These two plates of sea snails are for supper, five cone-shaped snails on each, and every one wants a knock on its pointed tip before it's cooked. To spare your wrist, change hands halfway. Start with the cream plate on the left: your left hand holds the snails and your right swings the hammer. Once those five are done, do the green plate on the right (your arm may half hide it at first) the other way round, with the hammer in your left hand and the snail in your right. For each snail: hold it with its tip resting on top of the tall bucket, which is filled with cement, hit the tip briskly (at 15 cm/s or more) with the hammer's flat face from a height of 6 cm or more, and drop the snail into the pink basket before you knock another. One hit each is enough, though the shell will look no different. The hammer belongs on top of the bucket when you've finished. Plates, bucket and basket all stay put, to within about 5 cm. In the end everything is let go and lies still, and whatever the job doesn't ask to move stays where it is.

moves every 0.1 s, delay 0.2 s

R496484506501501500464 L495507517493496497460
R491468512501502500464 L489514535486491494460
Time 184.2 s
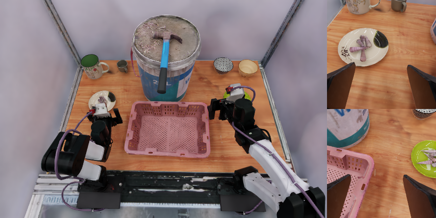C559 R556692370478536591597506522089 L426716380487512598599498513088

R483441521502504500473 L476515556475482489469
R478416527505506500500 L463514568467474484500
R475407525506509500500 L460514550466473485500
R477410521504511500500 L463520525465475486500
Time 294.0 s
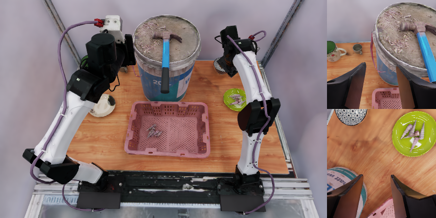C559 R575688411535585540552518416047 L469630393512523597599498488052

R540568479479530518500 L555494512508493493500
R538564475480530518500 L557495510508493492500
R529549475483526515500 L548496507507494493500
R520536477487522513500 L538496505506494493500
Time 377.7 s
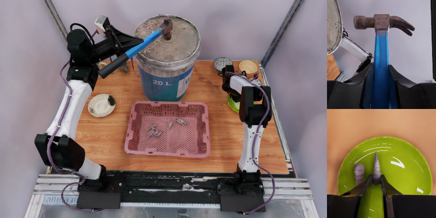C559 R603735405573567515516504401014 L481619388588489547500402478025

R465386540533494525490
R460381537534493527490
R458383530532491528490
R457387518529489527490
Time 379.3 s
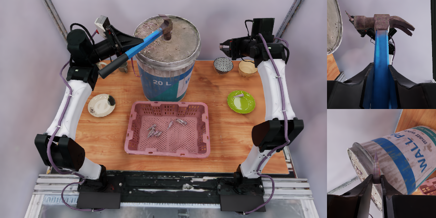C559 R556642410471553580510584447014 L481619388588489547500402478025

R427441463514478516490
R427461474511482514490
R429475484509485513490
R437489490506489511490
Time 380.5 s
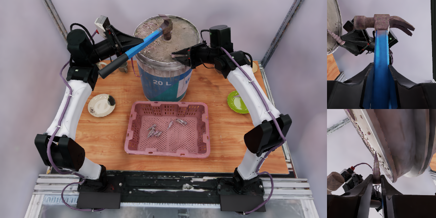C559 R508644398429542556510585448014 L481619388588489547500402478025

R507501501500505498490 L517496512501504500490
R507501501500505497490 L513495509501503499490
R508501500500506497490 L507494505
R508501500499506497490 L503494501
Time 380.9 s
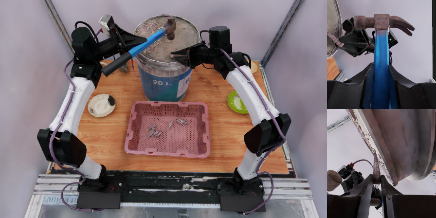C559 R508645398428540556509586449014 L485619391589490544499402479025

R508501500499506497490 L502493500
R508501500499506497490 L502493500
R508501500499506497490 L501493500
R508501500499505497490 L501493500
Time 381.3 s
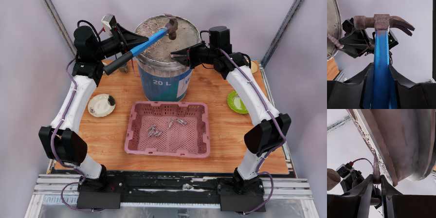C559 R507645398428540557508586449014 L485620391589490544499402480025

R507501500499503498490 L501494500
R505501501 L501496501
R503501501
L500501502
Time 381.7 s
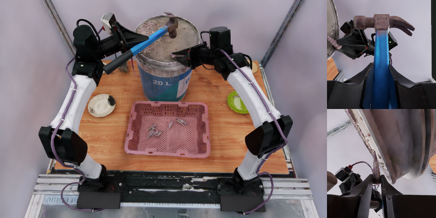C559 R509645398431542559508585448014 L486618391589488543498403478025

L500502501
hold
hold
hold
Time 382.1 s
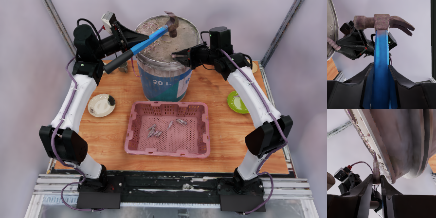C559 R509645398431542559508585449014 L486618391589488543498403478025

L495501500500498501490
L490501499500497501490
L491501499500497501490
L493501498
L493501498
L493501498
L493501498
L494501498
L496501497
L499502496
L500504498
L501506501
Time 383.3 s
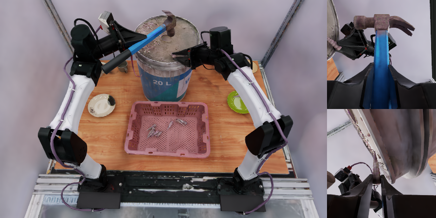C559 R509645398431542559509585449014 L484616390589488545499403477025

L501507504
L501506504
L501504504
L501503503
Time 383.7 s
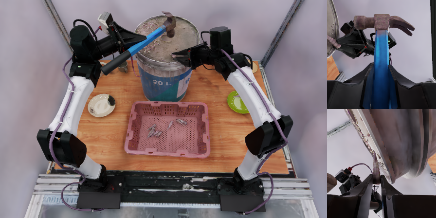C559 R509645398431542559509585449014 L484617390589489545499403477025

L501502503
L501502503
L501502503
L500501504
L500500505
L500500505
L500499504
L500521506494500500490
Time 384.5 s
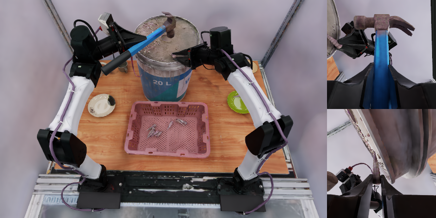C559 R509645398431542559509585449014 L484618391589489545499402478025

L500544508487500501490
L501576512478500503490
L502598515471500504490
L501569509480500502490
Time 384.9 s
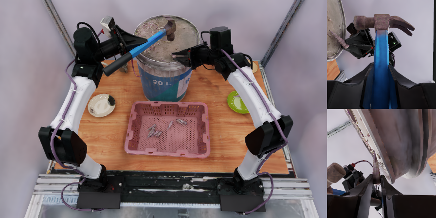C559 R509645398431542559509585449014 L484629393589495546501401488025

L501541504487501501490
L501501497496502501490
L501465491505502500490
R499482501504500501490 L496446482510501499490
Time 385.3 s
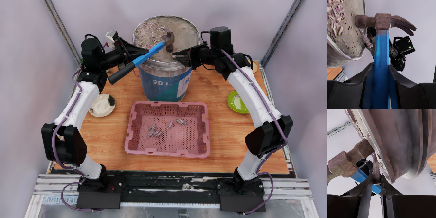C559 R509645398431542559509585448014 L484637394588497548501400492025

R499464501509500503490 L491430473516500498490
R514445492518498499490 L491441474516500498490
R529427484528496495490 L492455476513500499490
R549426467536493486490 L495467480509501499490
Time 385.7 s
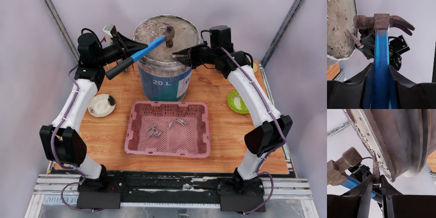C559 R510643397432545558510584447014 L483627393587494549500401487025

R563430451540489478490 L498476485507502500490
R557454435541483468490 L498480488506502500490
R545472428541478460490 L498480488506502500490
R515510441537473454490 L499480488506502499490
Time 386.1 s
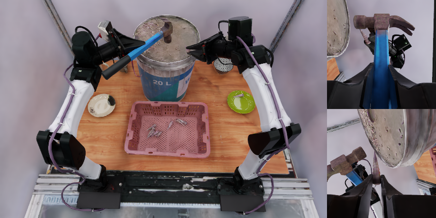C559 R528631391438543566529590468014 L482624391587492549500401484025

R494542458533471451490 L499484489505502500490
R477568477527473452490 L500490491503502500490
R469577490525475455490 L500495495
R471570495527476459490
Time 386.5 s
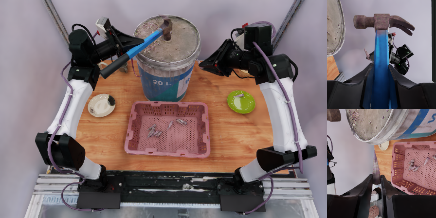C559 R529643372442557558570571501014 L481619388587490547500402479025

R472558498532476463490 L500504502
R477550496534476468490 L500504504
R478547496535476471490 L500504504
R483547503532482480490 L500504504
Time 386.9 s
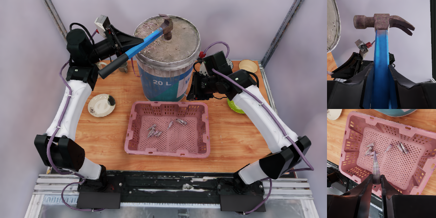C559 R521676362457578546590532530014 L482618387588489546499402478025

R484547510529487488490 L500504504
R486533518524493499490 L500504504
R484517523522497506490 L500504504
R479491525520499512490 L500504504
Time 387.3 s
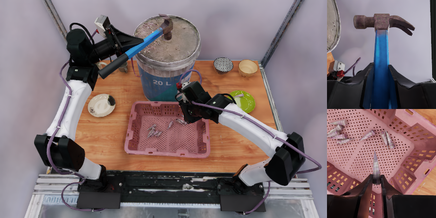C559 R522702355471584546586502551014 L482618387588489546499402478025

R477477524519500514490 L500504504
R477470521517500514519 L500504504
R479470517515500513519 L500504503
R482473514513500511517 L500503503
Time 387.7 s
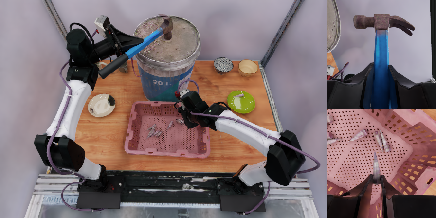C559 R521707358470580551586499552014 L482618387588489546499402478025

R483475512512500511500 L500504503
R484477512510500510500 L500503503
R486482511508500508500 L500503503
R489488510506500506500 L500503502
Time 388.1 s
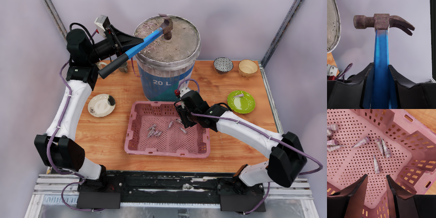C559 R519703358466576556585500552032 L481618387588489547499402478025

R505492516501507506500 L500503502
R521494522498514506500 L500503502
R547495530492526507500 L500503502
R566494536488536510500 L500503501
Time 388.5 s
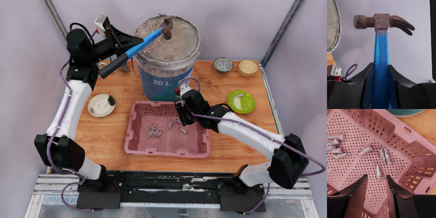C559 R519701362465572560587501550032 L481618388588489547499402478025

R575494536485543513500
R576494534483546515500
R573499532483548517515
R571507533481549518515
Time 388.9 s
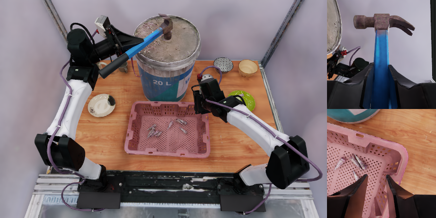C559 R542698375484574566599512511032 L481618388588489547500402479025

R569517535482550519511
R566521537483550520500
R563526539486549519500
R561529541488548519500
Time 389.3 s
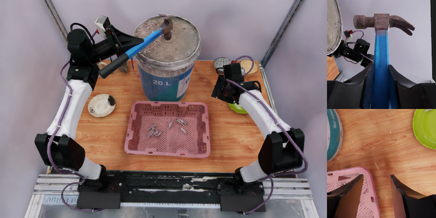C559 R566700389505581559588524460046 L481619388588490547500402479025

R563533539490547518500
R566536536491547517500
R566537528492545515500
R565537523493542513500
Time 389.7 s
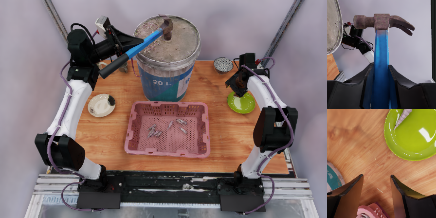C559 R586708403516586548557531424046 L481619388588490547500402479025

R553532513494535511500
R543526507495528508500
R525517499495519506500
R513509497496511504500
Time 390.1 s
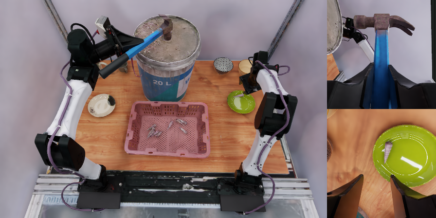C559 R604718411523590538524533409046 L481619388588490547500402479025

R506506495496507503500
R505506494496505502500
R505507494495504502500
R505507494495504502500
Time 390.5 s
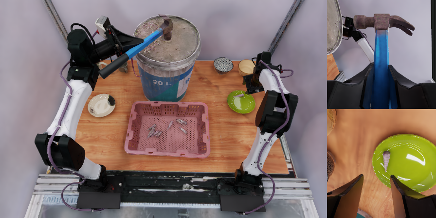C559 R606719412523590537517534407046 L481619388588490547500402479025

R505507494496503502500
R505507494496503501500
R503505495497502501500
R501503497
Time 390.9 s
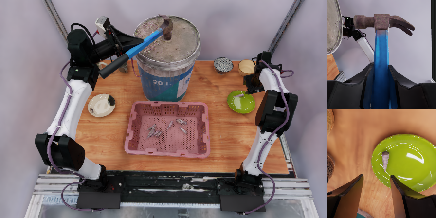C559 R607720411523591534514531406046 L481619388588490547500402479025

hold
R500498501
R500498502
R500498502
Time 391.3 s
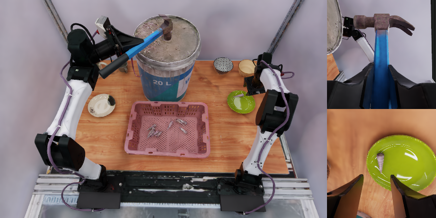C559 R607721410523592532513529405046 L481619388588490547500402479025

R500498502
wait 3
R500513506499499500486
R500526511497499501486
R500537511495499501489
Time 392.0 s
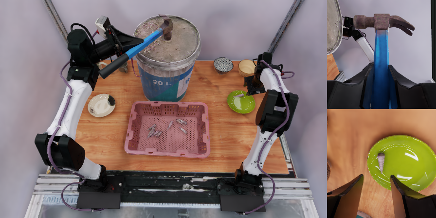C559 R607720410523592532513530405043 L481619388588490547500402479025

R499542507494499501500
R498534504495499501500
R498523505497499501500
R499515507499499500494
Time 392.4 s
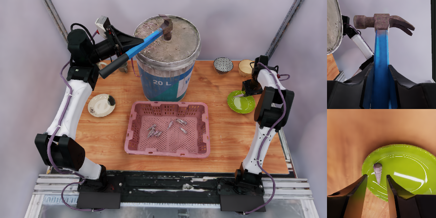C559 R607733411521595524513522403033 L481619388588490547500402479025

R499512507499499500494
R498509504500499500495
R498506503
R498505501
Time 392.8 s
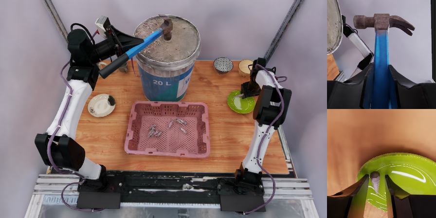C559 R608736413521595523512521403027 L481619388588490547500402479025

R497505500
R497505500
R497505499
R498505499
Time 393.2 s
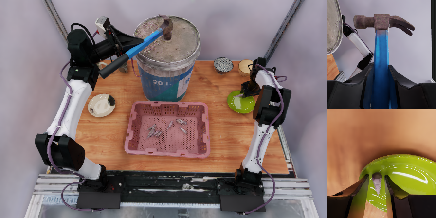C559 R608736414521595524513522403027 L481619388588490547500402479025

R498505498
R498505497
R498505497
R498505497
R498505497
R498505497
R498505497498499500473
R498505497498499500473
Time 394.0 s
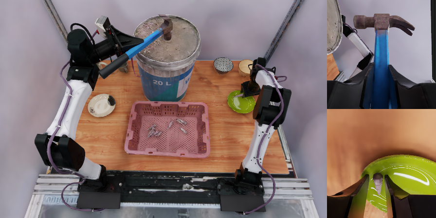C559 R608736414521595524513522403027 L481619388588490547500402479025

R498504497498499500483
R498503498498499500487
R498503498498499500487
R498503497498499500487
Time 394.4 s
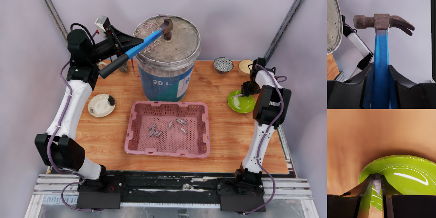C559 R608737414521595524513522403014 L481619388588490547500402479025

R498503498
R498503498
R498503498
R499503498
R499503498
R499503498
R499503497
R499503497
R499503497
R499503497
R499503497
R499503498
R499502498
R499502498
R499502498
R499502499
R499502499
R499502499
R499502499
R499495499501501501490
R499488499502500500490
R499476499505500500490
R499464499507500499490
R492439508514497499490
R485414518521493499490
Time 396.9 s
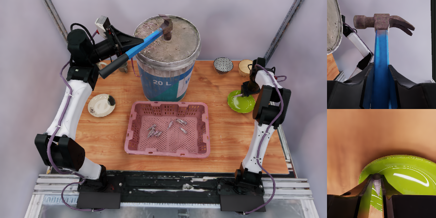C559 R608737414522594525514522403014 L481619388588490547500402479025

R476390530529489500490
R470372540536486501490
R466364541539483501490
R464362540541482502490
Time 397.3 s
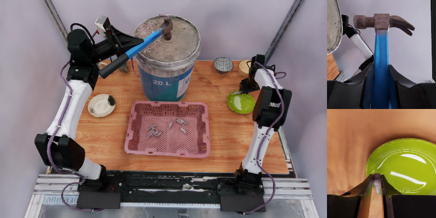C559 R601724416519592535522530407014 L481619388588490547500402479025

R462362532541481501490
R461361525541481501490
R460357517541480500490
R459352511542480500490
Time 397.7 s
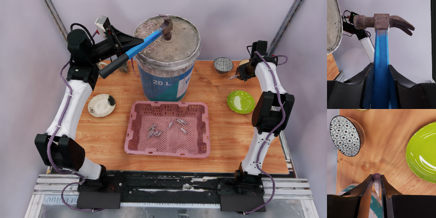C559 R590699424509581558535552422014 L481619388588490547500402479025

R459350502543480500490
R459350493543480500490
R458351483542479499490
R457351477543479499490
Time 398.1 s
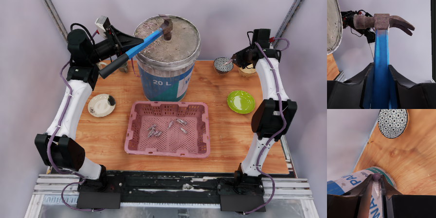C559 R578674426497564577547569444014 L481619388588490547500402479025

R451355470542479498490
R446360465542478498490
R436374465538478498490
R430387467535478499490
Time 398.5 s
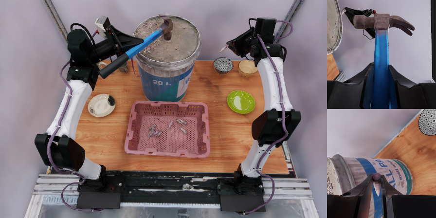C559 R565649423483544588556578472014 L481619388588490547500402479025

R425412474528481500490
R425433480522484501490
R427454487516487501490
R430472494512490501490
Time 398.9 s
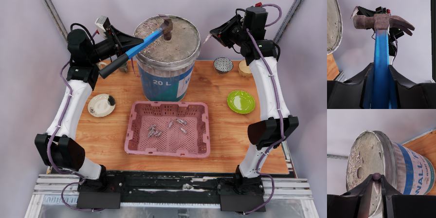C559 R540632417463529588560580499014 L481619388588490547500402479025

R444483496509493501490
R456486494507496501490
R479485495506499502490
R495485497506501502490
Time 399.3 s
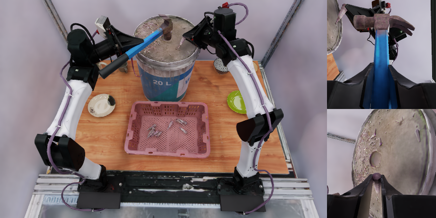C559 R516640417453534582563578504014 L481619388588490547500402479025

R505487497504502502490
R505494497502501501490
R506499496501501500490 L505499502501501500490
R507504495499501499490 L510498504501502500490
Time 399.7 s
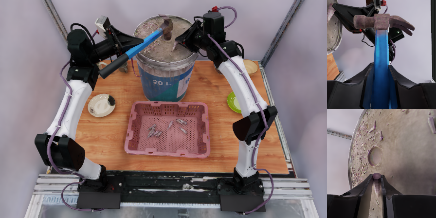C559 R513642418453534582563577504014 L481619388588490547500402479025

R508502494 L514497505501503500490
R509498491 L516497508501504500490
R509496490 L514496508501503500490
R509496490 L511495506
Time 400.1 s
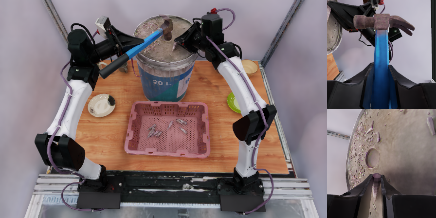C559 R512644419453533582563578504014 L483619388588490546499402480025

R509496490 L506493503
R509496490 L505492502
R509496490 L505492502
R508495492 L505492502
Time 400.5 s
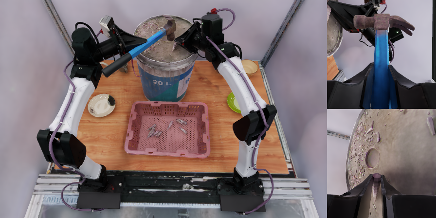C559 R512644419454533582563578504014 L484620389589490545499402481025

R506495494 L505493502
R504496496 L504497502
R503495497 L502501503
R502495497 L500504503
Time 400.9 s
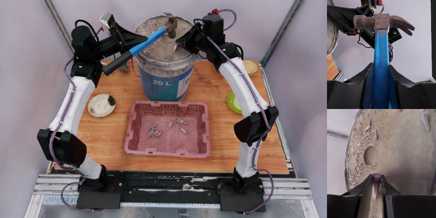C559 R513644417455535582564577503014 L485617389589489543499403478025

R501495499 L499503503
R500496500 L499502502
R499495500 L499502502
R500495500 L499501502
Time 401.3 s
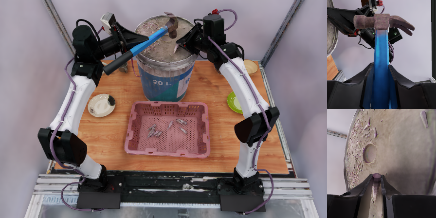C559 R514644416455536582565576502014 L486618390589489544499402478025

R500495500 L499501502
R499495500
R500495500
R500496501
R500496501
R500496501
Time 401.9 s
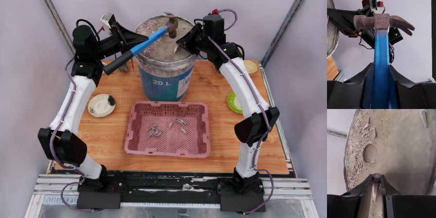C559 R514644416455536581565576502014 L486618390589489544499402478025

R500496501 L500501493
R500496501 L500502486500501500490
R500496501 L500502487
R500496501 L500502487
R500496501 L500500488
R500496501 L500499488
R500496501 L500499488
